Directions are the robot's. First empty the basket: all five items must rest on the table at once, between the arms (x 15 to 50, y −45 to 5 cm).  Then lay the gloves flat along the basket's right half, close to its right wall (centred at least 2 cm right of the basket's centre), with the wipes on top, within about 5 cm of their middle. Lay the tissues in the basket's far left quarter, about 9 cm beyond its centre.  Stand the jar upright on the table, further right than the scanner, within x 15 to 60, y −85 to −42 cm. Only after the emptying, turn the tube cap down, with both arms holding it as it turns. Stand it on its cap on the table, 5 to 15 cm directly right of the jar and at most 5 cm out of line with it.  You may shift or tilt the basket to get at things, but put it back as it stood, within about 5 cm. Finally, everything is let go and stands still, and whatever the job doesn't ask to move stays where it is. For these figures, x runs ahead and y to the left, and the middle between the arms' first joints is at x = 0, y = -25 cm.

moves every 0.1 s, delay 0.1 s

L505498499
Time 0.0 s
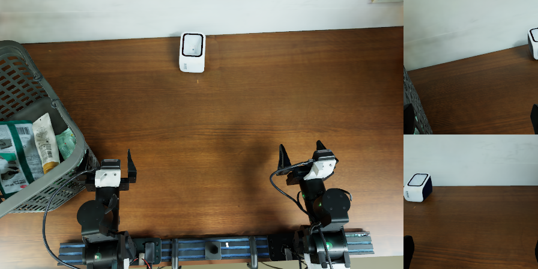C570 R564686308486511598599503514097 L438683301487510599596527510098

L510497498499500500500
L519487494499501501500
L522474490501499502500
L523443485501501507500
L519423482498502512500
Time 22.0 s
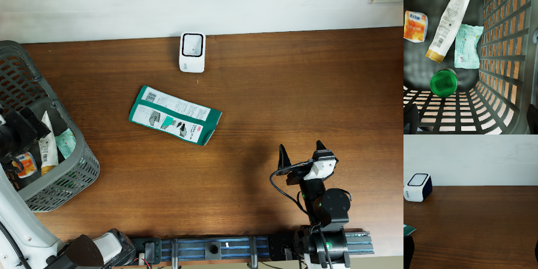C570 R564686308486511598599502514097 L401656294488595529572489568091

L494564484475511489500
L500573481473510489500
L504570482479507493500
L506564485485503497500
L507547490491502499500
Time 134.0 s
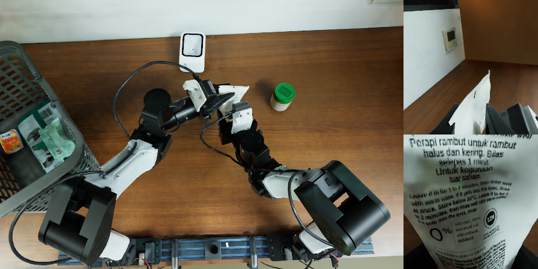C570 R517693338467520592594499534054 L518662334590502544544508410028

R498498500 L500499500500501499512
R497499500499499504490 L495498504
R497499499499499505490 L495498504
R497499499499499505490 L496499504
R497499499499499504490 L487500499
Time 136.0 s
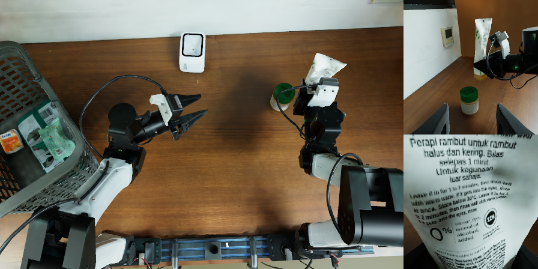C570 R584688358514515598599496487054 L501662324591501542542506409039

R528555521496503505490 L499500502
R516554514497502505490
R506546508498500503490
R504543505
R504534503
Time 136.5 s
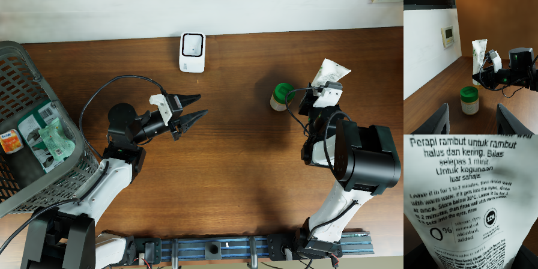C570 R590708363516518597599500484054 L501662324591501542542507409039

R504528503
R504517502
R504510502
R504506502
R504506502
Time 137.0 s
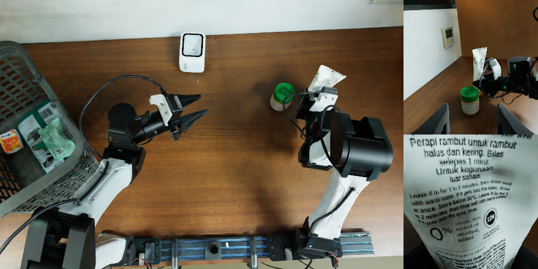C570 R590713363516519597599501484054 L501662324591501542542507410039

R504506502
R503506501
R501504501
hold
hold
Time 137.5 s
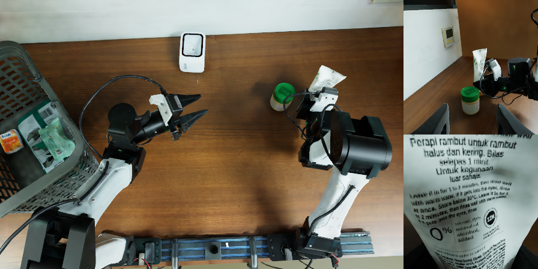C570 R591715363516520597599501484054 L501662325591501542542507410039

hold
hold
R500500500500500499517
R500500500500500499517
R500500500500500500515
hold
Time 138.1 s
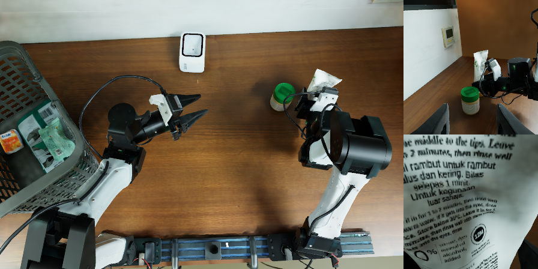C570 R591715364516519597599501484070 L501662325591501542542507410039

hold
hold
R498500491
R497498482
R494495470
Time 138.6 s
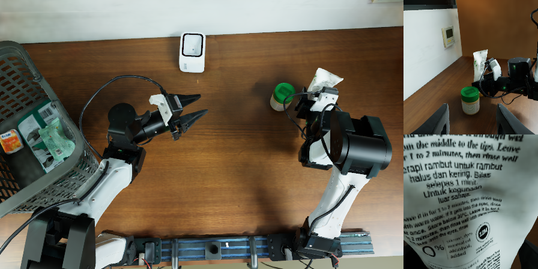C570 R591715362516519597599501484070 L501662325591501542542507410039

R493490464
R493477464
R493471465503500499500
R494473470
R495475475
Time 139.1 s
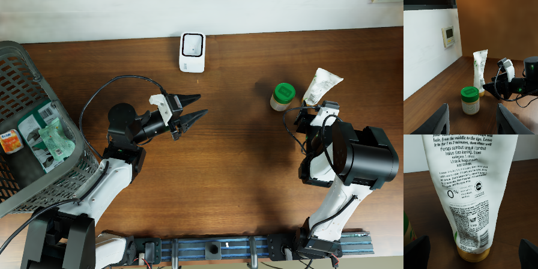C570 R588711348516521597599501484070 L501662325591501542542507410039

R497482484
R498490490
R499497493
R499499494
R499499494
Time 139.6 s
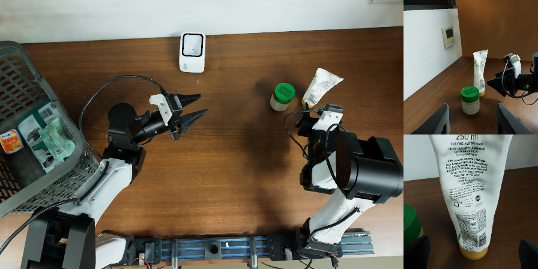C570 R588707346516518597599501484070 L501662325591501542542507410039

R499498494
R499498496
R500498498
hold
hold
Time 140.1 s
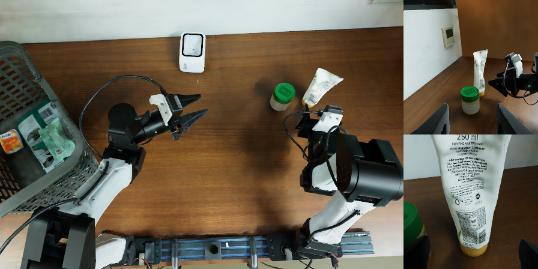C570 R588706344516519597599500484070 L501662325591501542542507410039

hold
hold
hold
hold
hold
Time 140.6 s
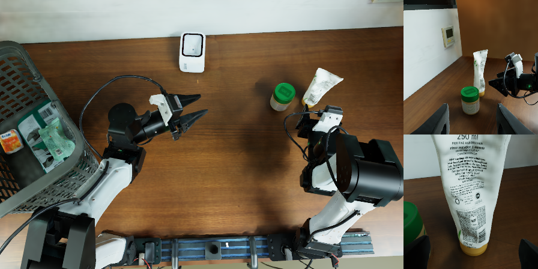C570 R588706344516519597599500484070 L501662325591501542542507410039

hold
hold
hold
hold
hold
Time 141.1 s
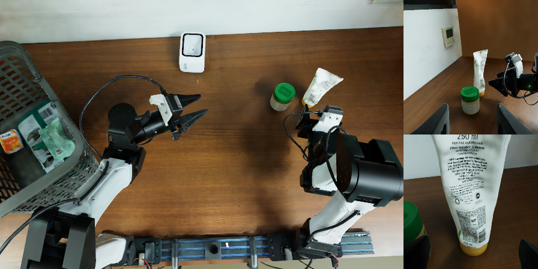C570 R588706344516519597599500484070 L501662325591501542542507410039

done
